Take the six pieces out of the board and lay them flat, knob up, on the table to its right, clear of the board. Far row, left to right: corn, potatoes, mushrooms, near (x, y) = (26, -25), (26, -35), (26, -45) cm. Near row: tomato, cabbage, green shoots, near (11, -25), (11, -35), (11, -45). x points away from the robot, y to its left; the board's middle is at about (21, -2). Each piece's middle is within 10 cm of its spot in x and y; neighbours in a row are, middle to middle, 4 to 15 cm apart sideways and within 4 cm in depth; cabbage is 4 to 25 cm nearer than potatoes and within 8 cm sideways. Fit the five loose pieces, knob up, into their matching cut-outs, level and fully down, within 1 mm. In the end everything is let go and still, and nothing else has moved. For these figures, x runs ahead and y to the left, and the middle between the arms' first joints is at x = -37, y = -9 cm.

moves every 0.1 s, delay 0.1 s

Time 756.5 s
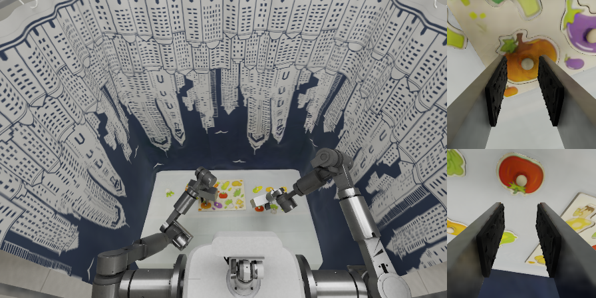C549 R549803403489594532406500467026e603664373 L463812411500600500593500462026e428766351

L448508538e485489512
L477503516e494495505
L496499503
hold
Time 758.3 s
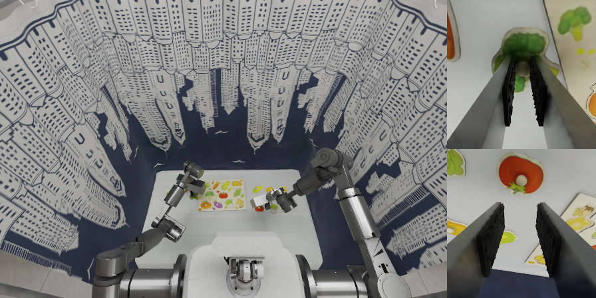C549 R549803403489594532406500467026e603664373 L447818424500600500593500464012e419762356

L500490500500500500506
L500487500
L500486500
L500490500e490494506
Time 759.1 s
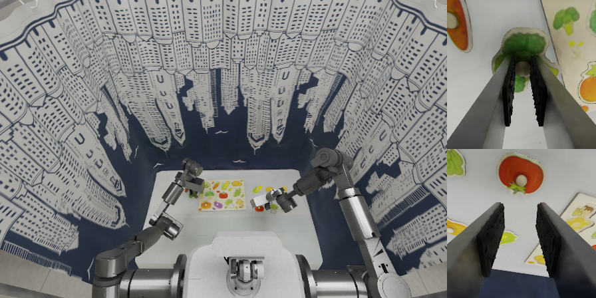C549 R549803403489594532406500467026e603664373 L447813423500600500593500464012e416760359

hold
L504500501500503500500e500498501
L514500503500511499500e503494505
L526499504500521499500e506489509
L534498505500528500500e508485512
L537498505501531500500e510482513
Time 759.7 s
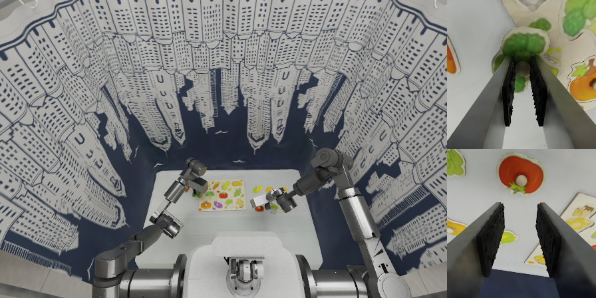C549 R549803403489594532406500467026e603664373 L452812424500600500586500448012e417758360

L535498503501530500500e510482512
L529499502500527501500e510483511
L522499502500521501500e508485509
L513499501500513500500e504491505
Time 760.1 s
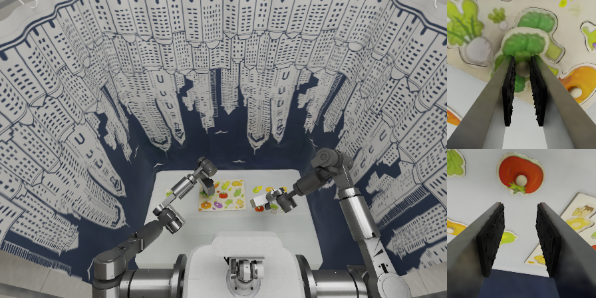C549 R549803403489594532406500467026e603664373 L468812426500600500551500414012e422750366

L505500500500505500500e501497502
hold
hold
hold
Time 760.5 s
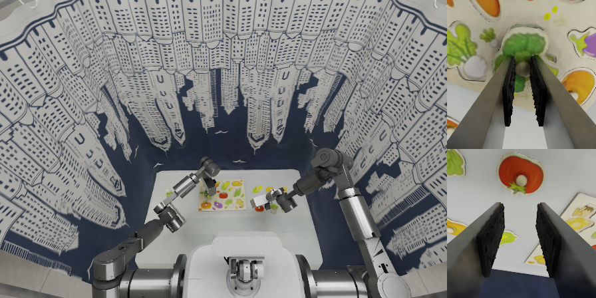C549 R549803403489594532406500467026e603664373 L471812426500600500543500410012e423748367

hold
L500502500e501501499
L502507500e505504497
L503509500e506505496
L502505499e503503498
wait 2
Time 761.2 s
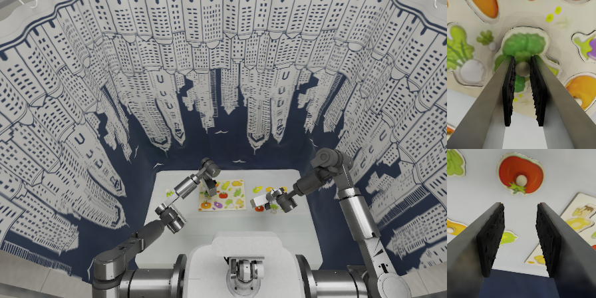C549 R549803403489594532406500467026e603664373 L471814426500600500543500410012e424749366

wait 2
L500503500e501502499
L501510499e504505496
L501511499e505506495
L501506499e503503497
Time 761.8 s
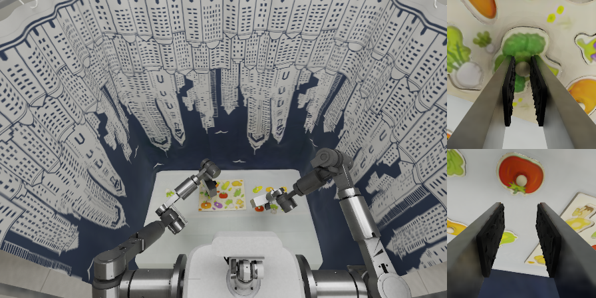C549 R549803403489594532406500467026e603664373 L471817426500600500543501410012e425750365

hold
hold
hold
hold
L500500500500500500514
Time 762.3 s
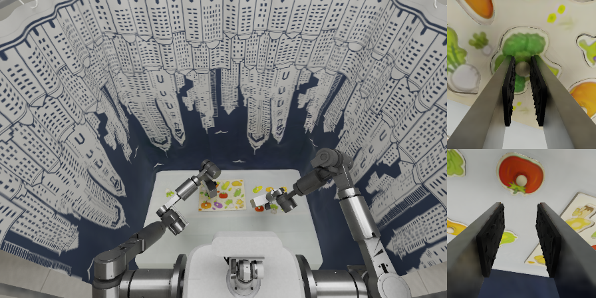C549 R549803403489594532406500467026e603664373 L471818426500600500543501410012e426751365

L500500500500500500514
hold
hold
hold
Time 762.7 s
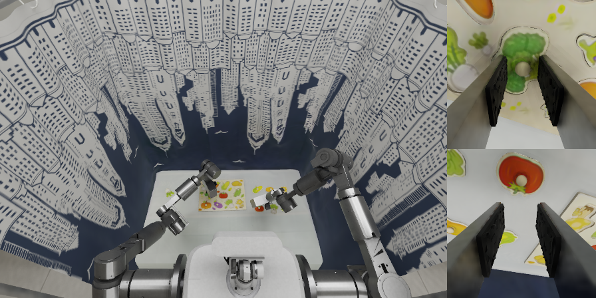C549 R549803403489594532406500467026e603664373 L471818426500600500543501410026e426751365

hold
L500497500
L500494500
L500490500
L500487500e492491507
L500486500e491490508
L499486501
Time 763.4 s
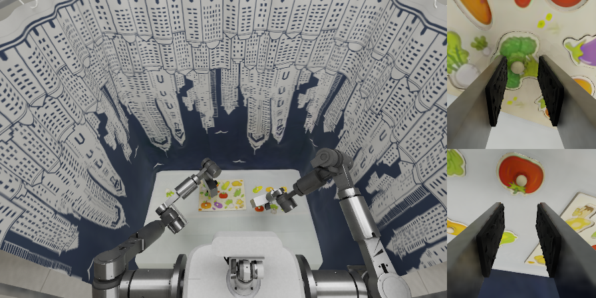C549 R549803403489594532406500467026e603664373 L473814425500600500543500410026e425749366

L499492501
L500498500
hold
hold
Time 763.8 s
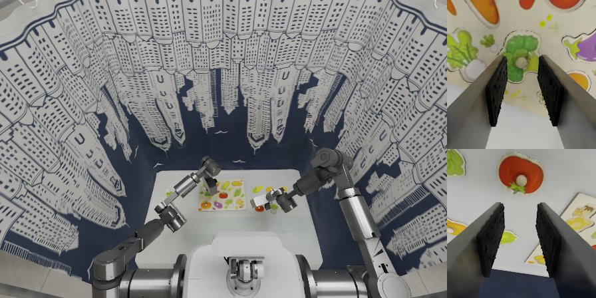C549 R549803403489594532406500467026e603664373 L472810426500600501543501410026e423748367

L495501504501495498500e496504498
L481504512504484495500e486516491
L460507521506472492500e476529482
L439510525508463491500e470536475
L425509523509460492500e469536471
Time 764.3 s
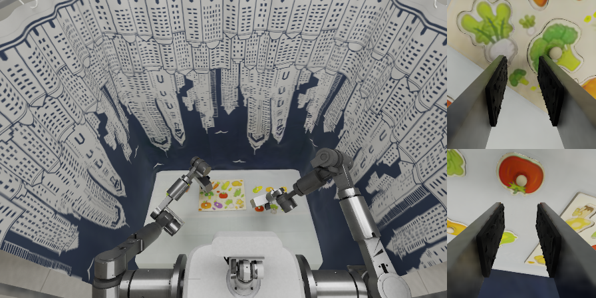C549 R549803403489594532406500467026e603664373 L460812432508599509569501428026e417755362

L425507516508465494500e473530473
L447505508505478497500e483518482
L479503502502492499500e494507493
L497500500
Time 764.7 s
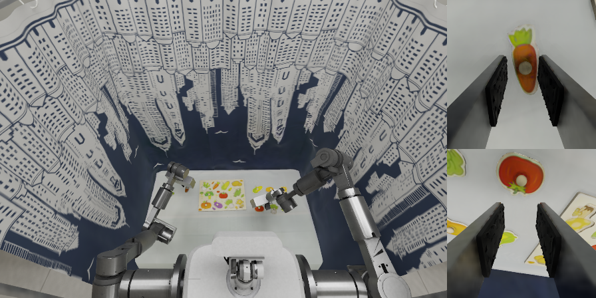C549 R549803403489594532406500467026e603664373 L434815439508597522593500464026e407766353

hold
hold
hold
L503503500
L506505501
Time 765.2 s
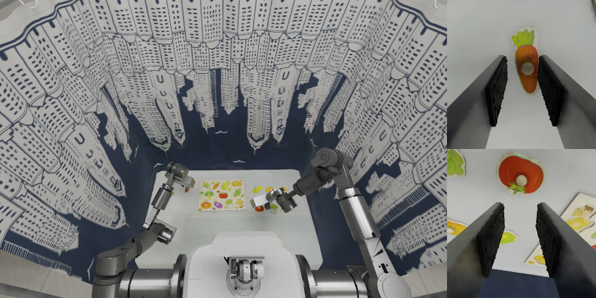C549 R549803403489594532406500467026e603664373 L434814439509597523593500464026e407767353

L504507500
L500508500
L500506500
L500504500
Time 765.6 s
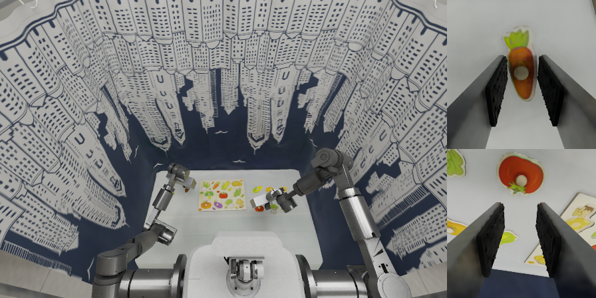C549 R549803403489594532406500467026e603664373 L435817439509597523593500464026e407767352

L500504500
L500503500500500500483
L500502500500500500483
L500501500500500500495
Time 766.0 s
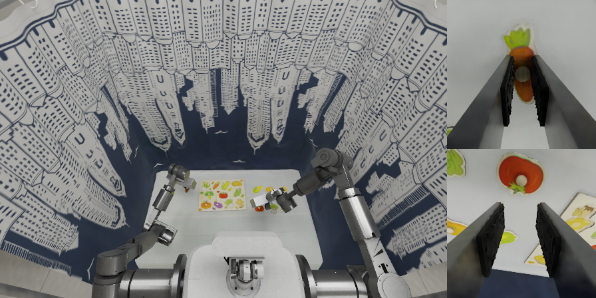C549 R549803403489594532406500467026e603664373 L435818439509597523593500464013e407768351

hold
L500497500
L500494500
L500490500500500500506
L500487500
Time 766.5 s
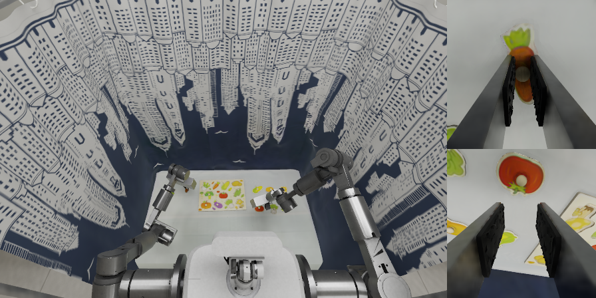C549 R549803403489594532406500467026e603664373 L435817439509597523593500464012e407767352

L500485500
L500490500
L500496501
hold
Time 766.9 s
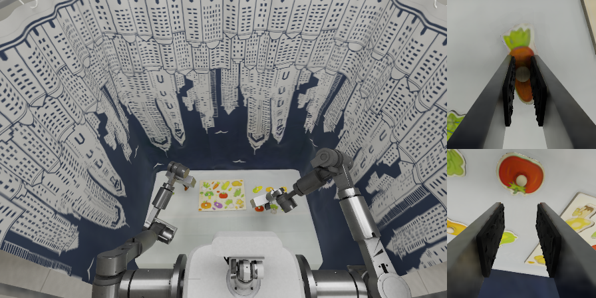C549 R549803403489594532406500467026e603664373 L435813439509597523593500464012e407766353

hold
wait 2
L515501503499504500500e507495505
L551502508499514499500e522486514
L587500512500524499500e537475521
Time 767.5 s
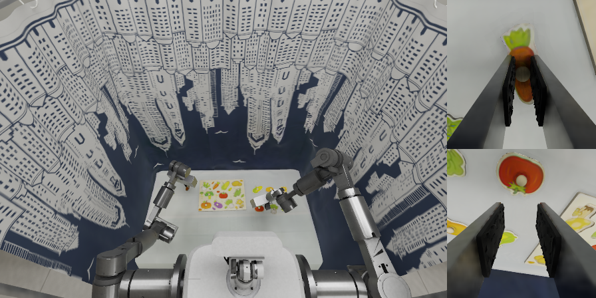C549 R549803403489594532406500467026e603664373 L441813440510597521591499459012e411764355

L601498510501528499500e545468523
L589495505501525500500e542468519
L556495501501516501500e528477512
L522496500501506500500e511491504
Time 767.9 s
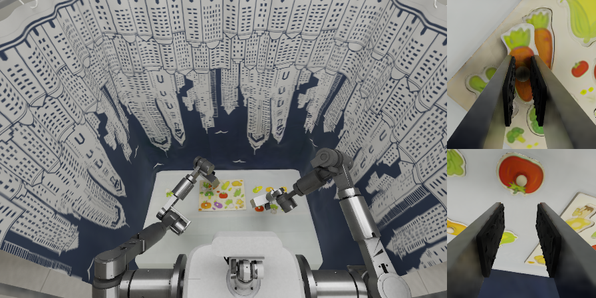C549 R549803403489594532406500467026e603664373 L479813442518597517570499429012e426753363

L503499500
hold
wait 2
L500503500e501501499
L500508500e504504497
